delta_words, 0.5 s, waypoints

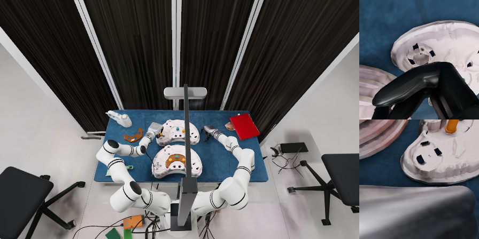R 207 1259 703, -61 77 -20, -23 6 97, 73, tips -19 82 132, -29 141 144, -35 81 101, -52 80 94, -58 82 63. L -118 1195 681, 35 94 1, 34 -13 93, 16, tips 7 95 118, 24 110 143, 29 81 93, 42 77 76, 60 72 74. Camera 1278, 2 83 56, 100 -2 0

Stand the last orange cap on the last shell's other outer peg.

R down 1 near 1 tipaway 0 open 7t500501499i500499500l500500500 L right 58 up 2 away 33 tipnear 9 ccw 7 tipright 18 close 16t500500500i500500500m500500500
